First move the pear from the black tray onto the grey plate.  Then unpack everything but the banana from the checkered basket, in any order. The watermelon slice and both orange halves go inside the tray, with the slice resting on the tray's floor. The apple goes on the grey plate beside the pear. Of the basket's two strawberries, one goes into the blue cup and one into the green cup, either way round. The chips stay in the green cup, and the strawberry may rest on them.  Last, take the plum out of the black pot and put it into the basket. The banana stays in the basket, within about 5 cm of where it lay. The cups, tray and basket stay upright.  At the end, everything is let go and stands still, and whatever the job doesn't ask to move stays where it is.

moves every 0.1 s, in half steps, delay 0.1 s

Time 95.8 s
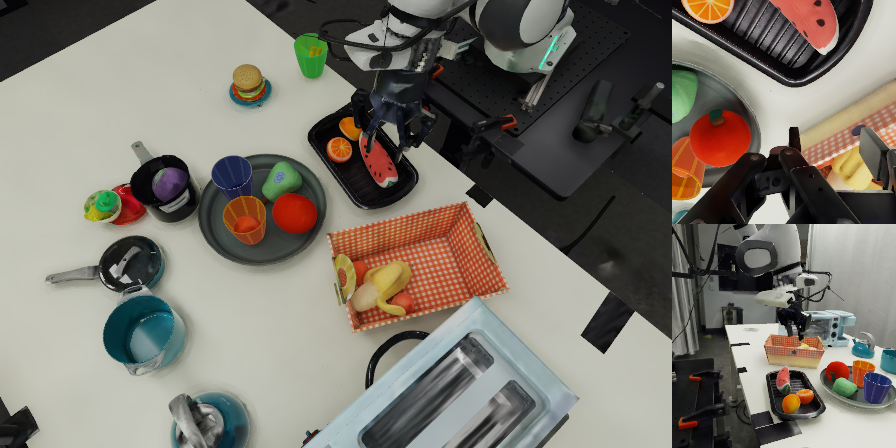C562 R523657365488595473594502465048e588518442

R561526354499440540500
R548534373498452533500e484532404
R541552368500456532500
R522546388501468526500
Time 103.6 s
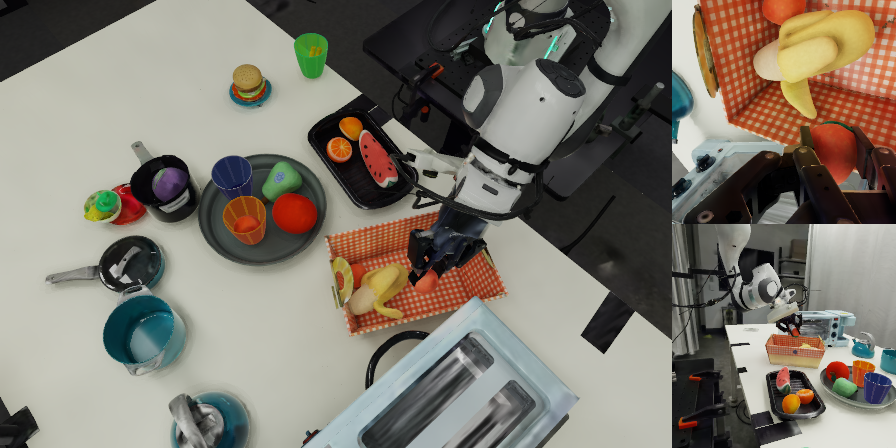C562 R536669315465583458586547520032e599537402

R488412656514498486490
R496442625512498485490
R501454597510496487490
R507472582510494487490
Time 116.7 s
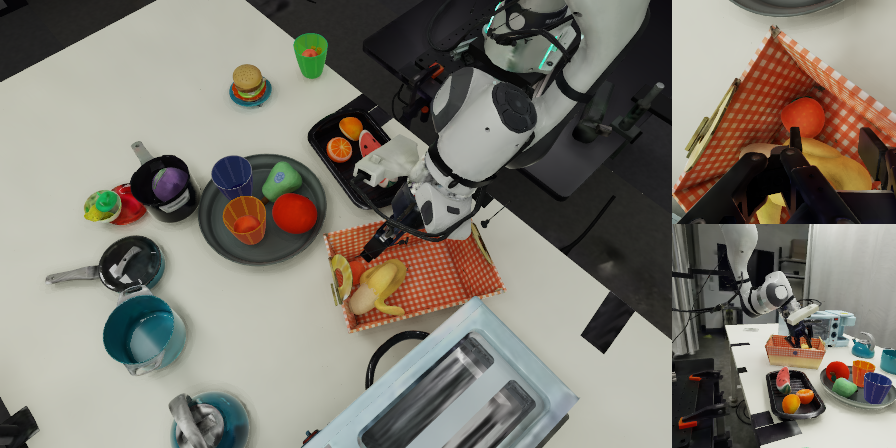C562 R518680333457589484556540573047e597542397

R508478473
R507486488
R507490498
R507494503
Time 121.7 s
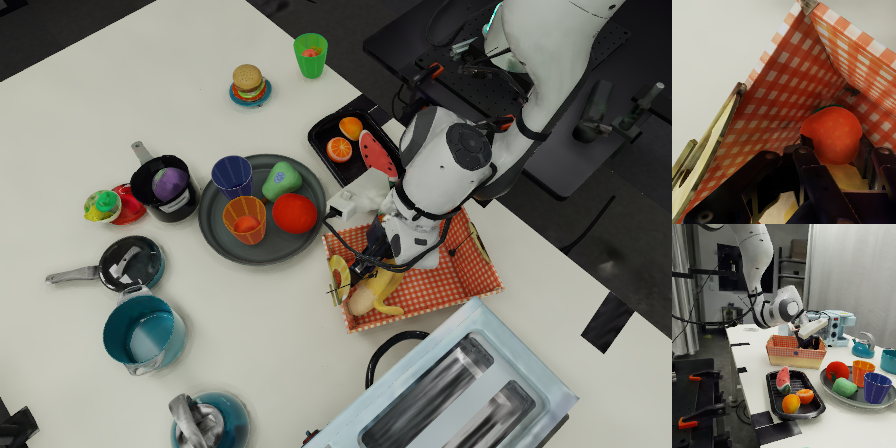C562 R510694326461591482555538574033e584553391

R502500505501500498468
R502500505501500498468
R502500505
R502500505
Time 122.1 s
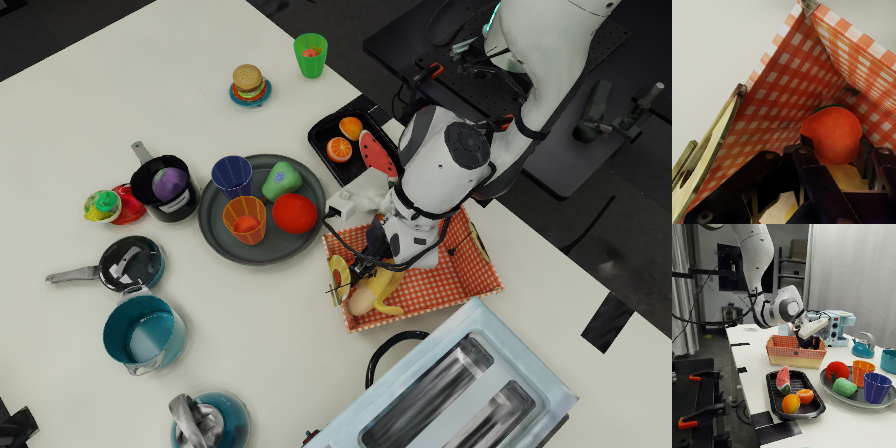C562 R510694326462591482555538574033e583553391

R502500505
R502502505
R503502503
R503500503
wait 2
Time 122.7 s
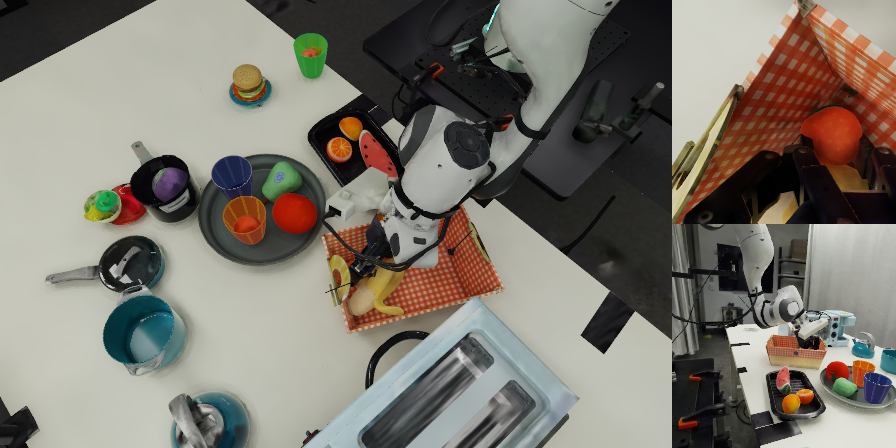C562 R510694327462591482556537574033e583553391

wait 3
R507480505
R515458512
R525418518
R534384524
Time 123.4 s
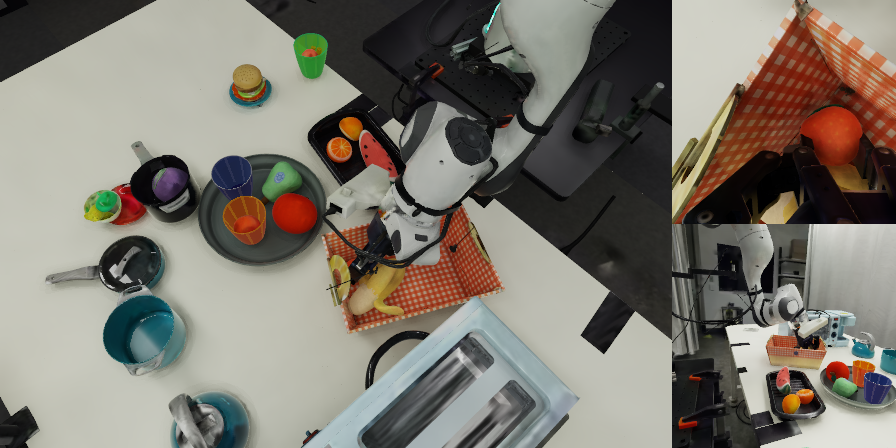C562 R511692327463591482556537574032e584550393

R540360529
R548348532
R528360543499508497490
R506378552497514492490
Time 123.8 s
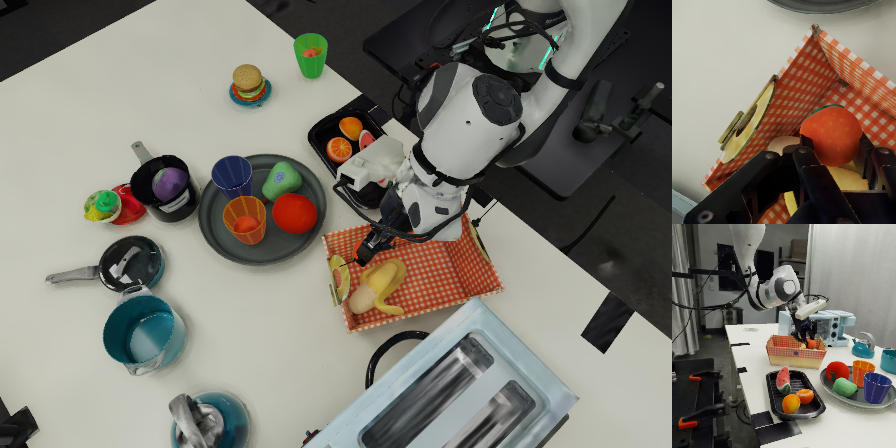C562 R514673330462591483555537575032e589538403

R459400568491532484490
R417416579488548476490
R381434584486564469490
R362450584485572466490
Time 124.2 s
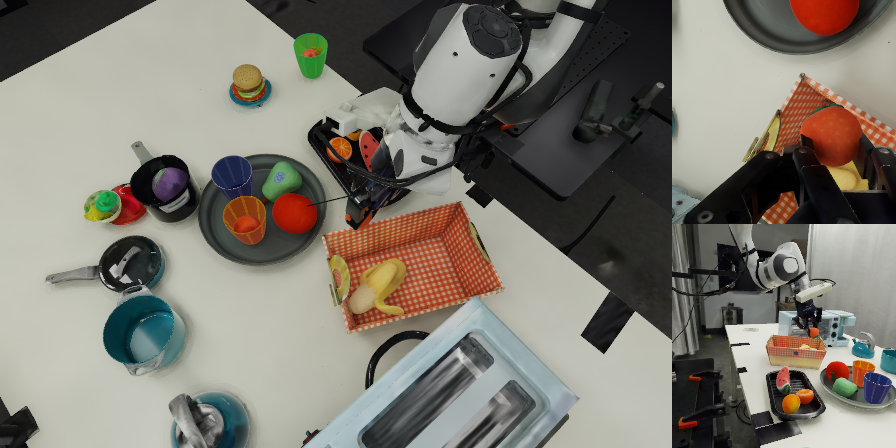C562 R509658340467593486569534564032e588527417

R353466574488576465490
R349482561490578466490
R346500554493580469490
R338518546496580471490
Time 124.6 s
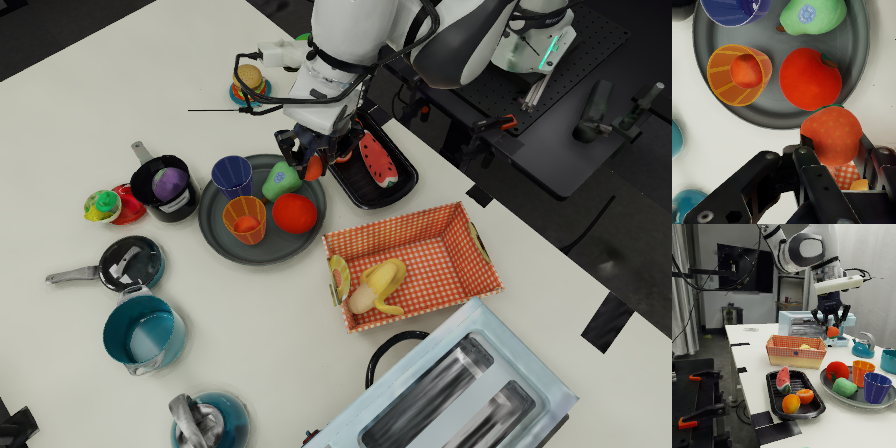C562 R489651357481598492593520530032e579526423

R338540542502580473490
R337556537506580474490
R352572526507568481490
R365582516508556486490e393618434
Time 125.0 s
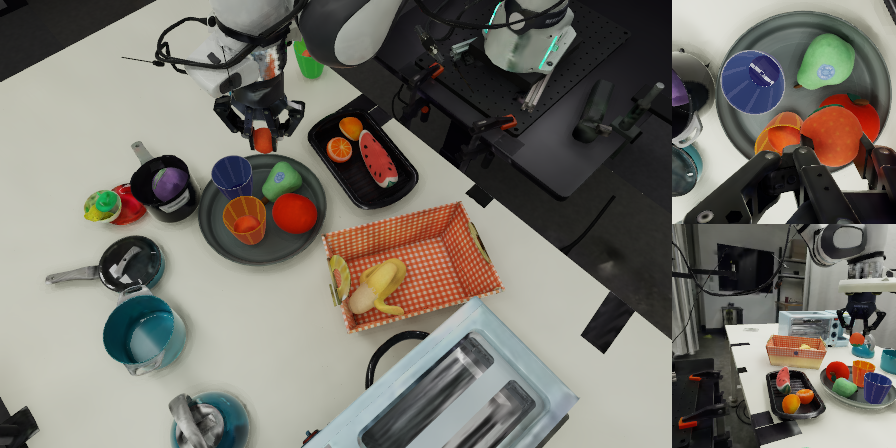C562 R469652370495600496600505493032e568533419

R394588502507540492490e407608447
R416590489504530495490
R444578478501520498490
R463566473500514500490
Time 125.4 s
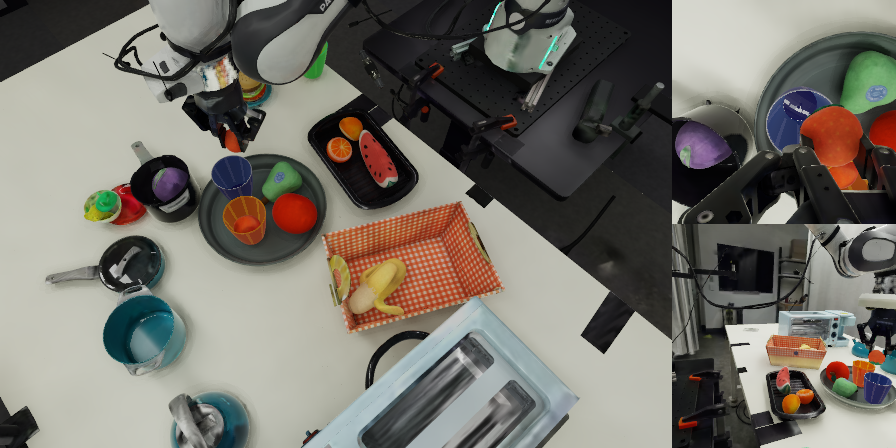C562 R455662376500600500597500475032e557544414

R475546471499510502490
R479530470497508501490
R481520471497508503490
R480516475497508503490
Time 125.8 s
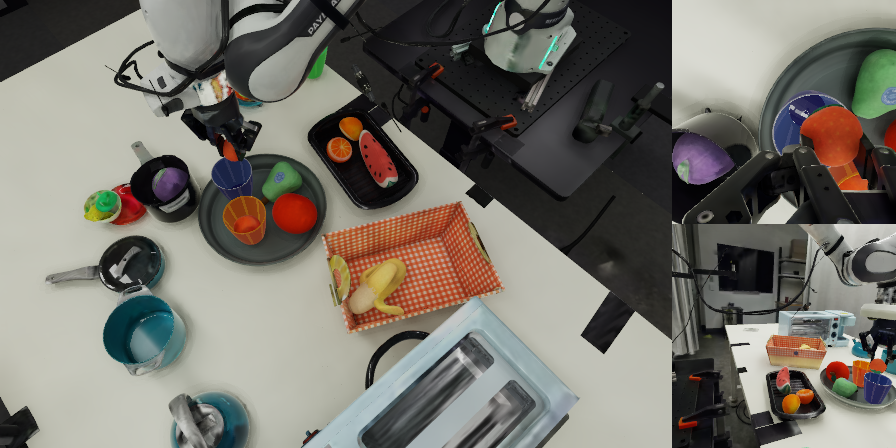C562 R454667375501600501596499473032e554548412

R482516476497506503490
R483516476497506501490
R484516481
R488514487
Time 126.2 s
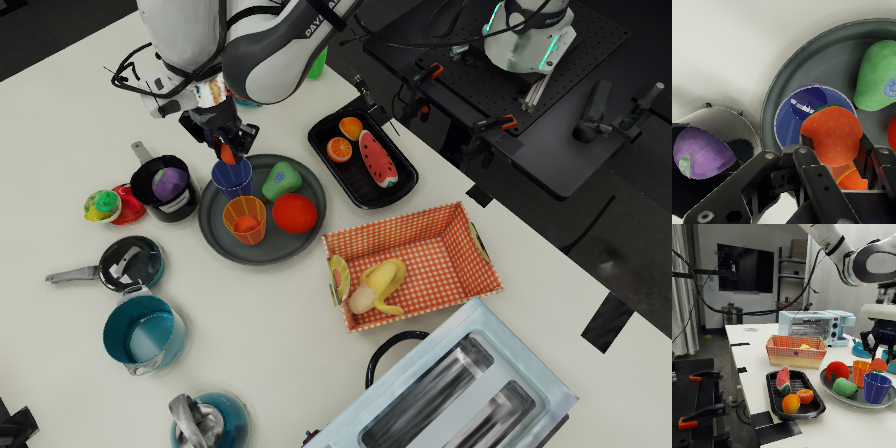C562 R453668373501600500596499471032e553550411

R492510493
R496504499
hold
R502494501
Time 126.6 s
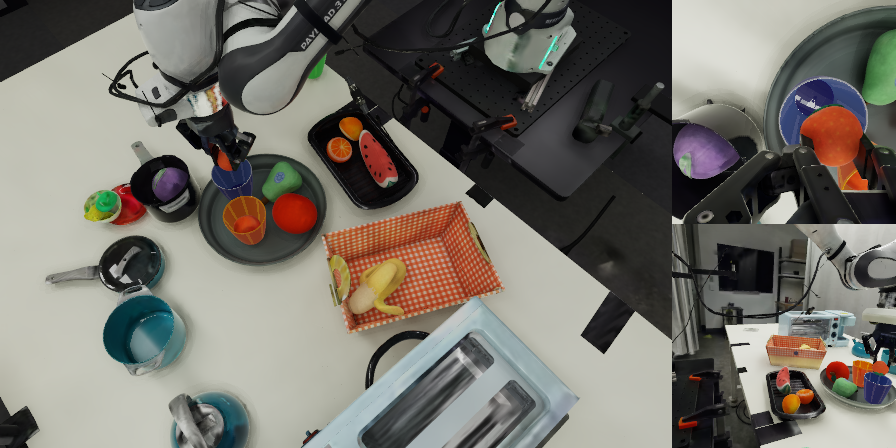C562 R451670372500600500595500470032e552552410

R504494501
R506494502
R507496503
R506496502
R506496502
R506496502
R506496502
R504512501
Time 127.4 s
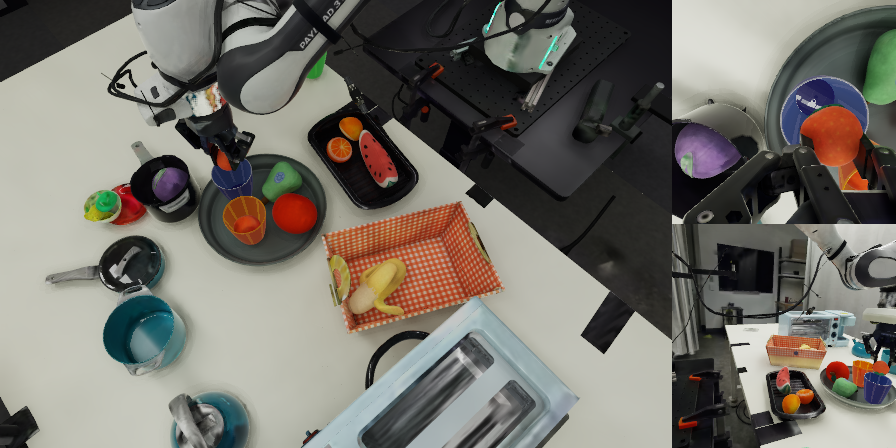C562 R451670372501600500595500470032e552552410

R502532501
R501548503
R499562502
R495566502
R490562503
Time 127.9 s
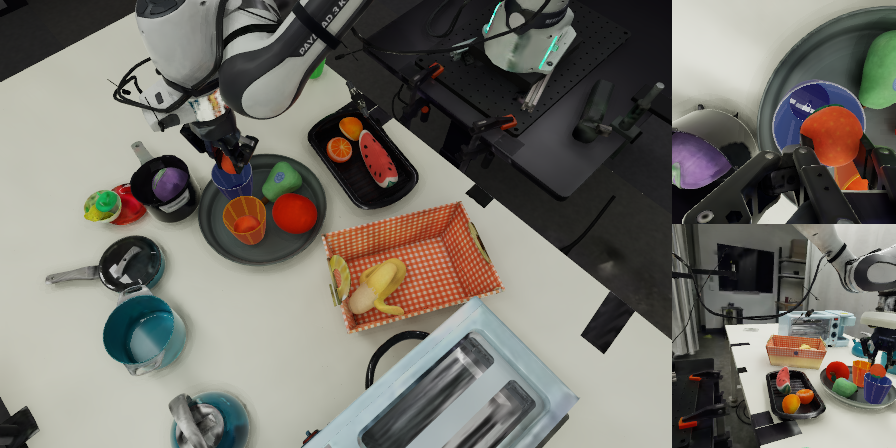C562 R453674372503600500595497469032e551554410

R489552502500498506490
R487542499500498506490
R487530499500498506490
R487522499500498506490
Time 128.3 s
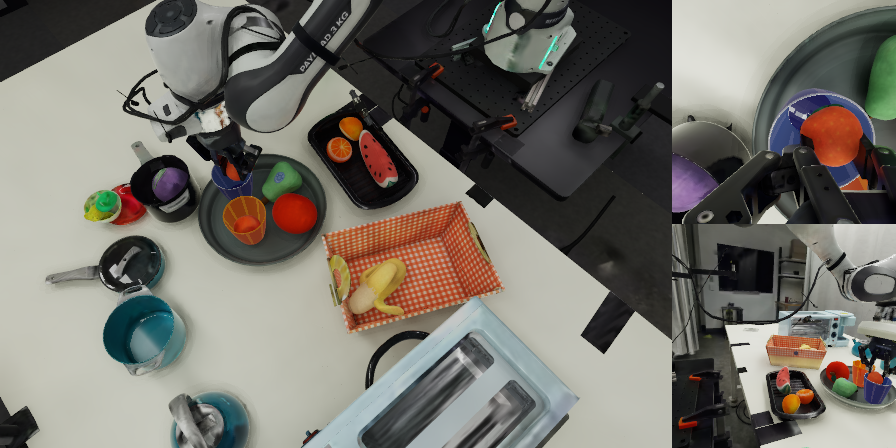C562 R453680373503600501595497469032e550556408

R486516499500498506490
R486514499498498506490
R487514499498498506490
R487514499500496506490
R489514500
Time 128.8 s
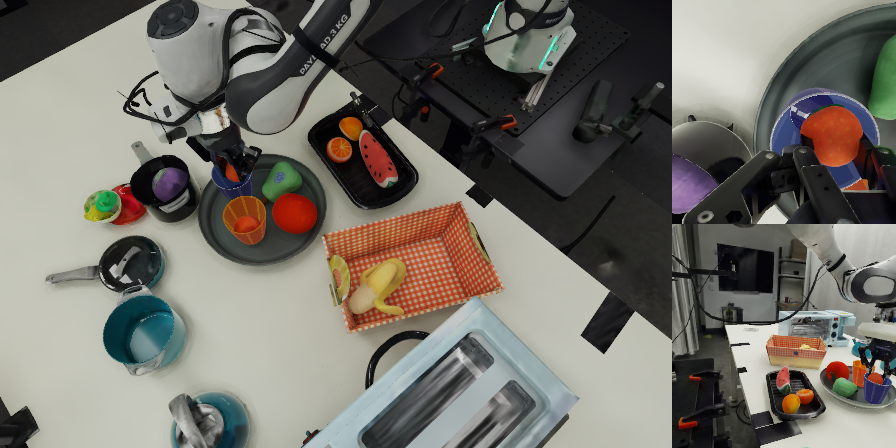C562 R453680372502600500595498468032e550557408

R494512500
R498508499
R498502499
hold
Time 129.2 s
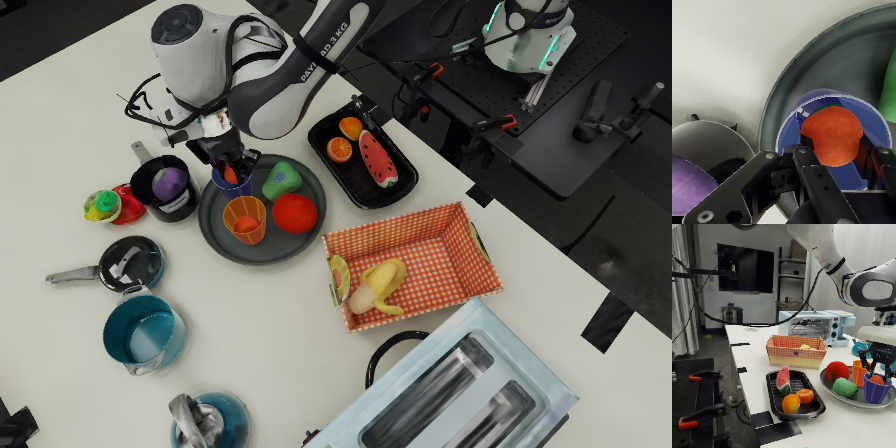C562 R452682373500600501595500470032e549558408

R501496498
R501496498
R501496498
R501496498
R501496498
R501496498
R500496500
hold
R502496501500502500514
R502496501500502500510
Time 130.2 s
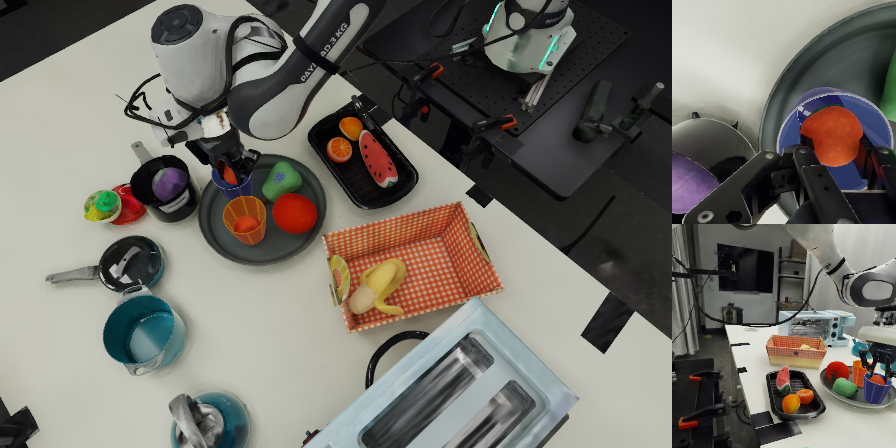C562 R451682372500600500595500470032e549558408

R502496501500502500510
hold
hold
hold
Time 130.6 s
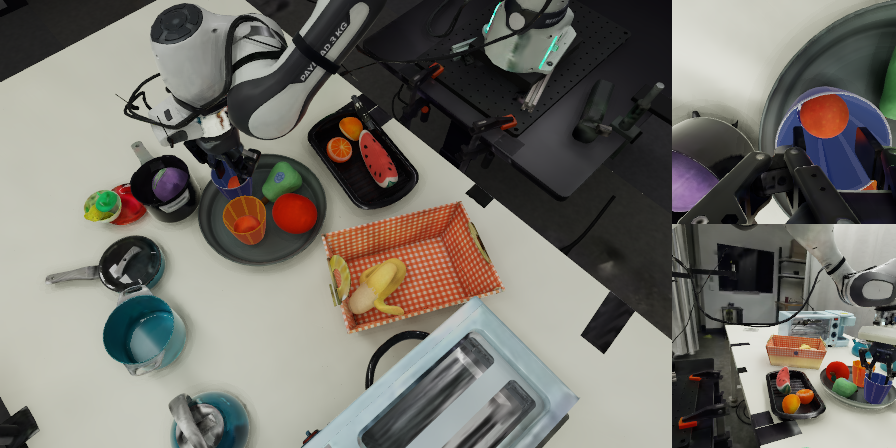C562 R451682372500600500595500470042e549558408

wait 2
R504500501
R504500501
R504502501
R503502503
R503502503
R503502503
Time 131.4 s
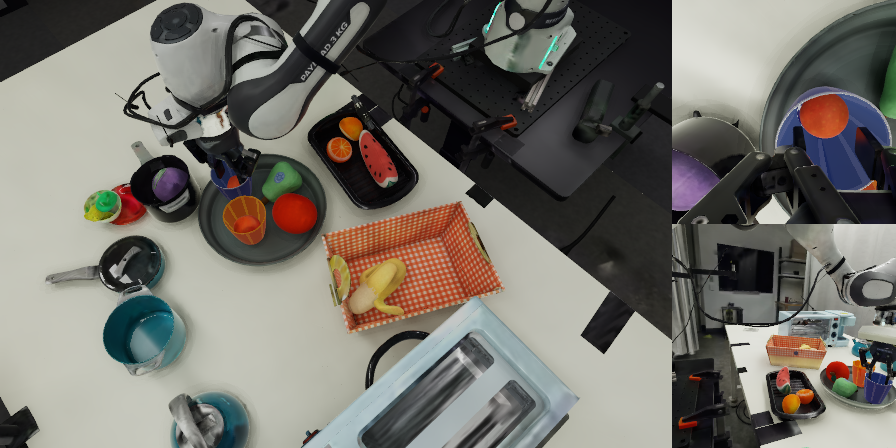C562 R451682372499600500595501470042e549558408

hold
hold
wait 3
R504474501500498500494
R506450502500498500494
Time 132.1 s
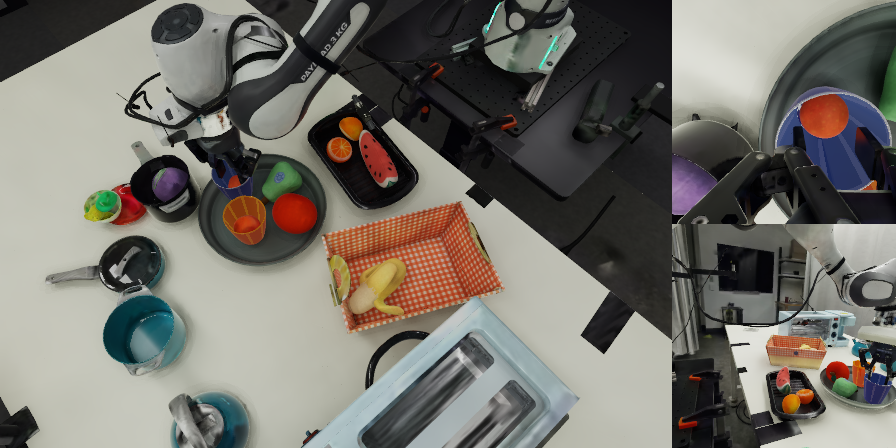C562 R452682372500600500595500469042e549558408

R506422502501500498500
R503402503
R474404505497508497500
R500500500500500500500
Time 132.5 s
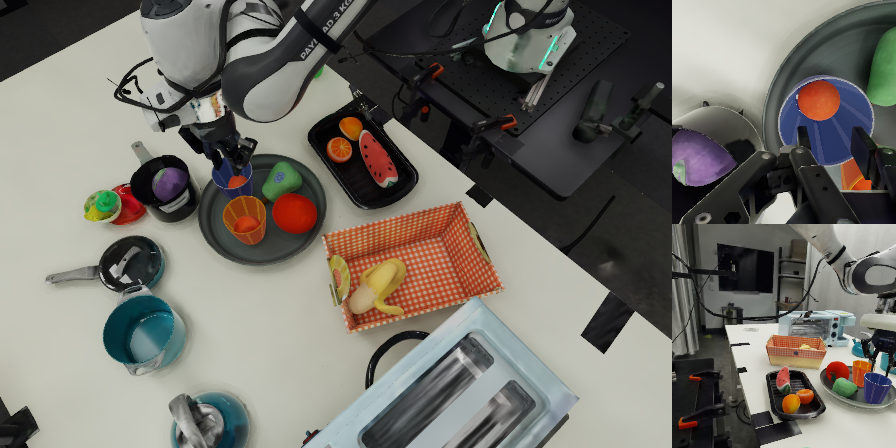C562 R451672371500600499595500468036e552553409

R500500500500500500500
R504520500
R497514497
R491508496
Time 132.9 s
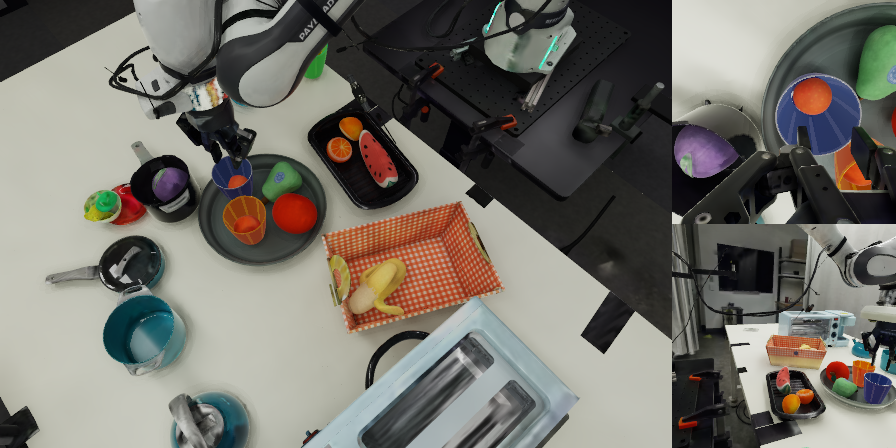C562 R452668372501600498594498467036e553551410

R471496497499502502510
R451482498499504502510
R401476500495518502508
R358474500490530498500
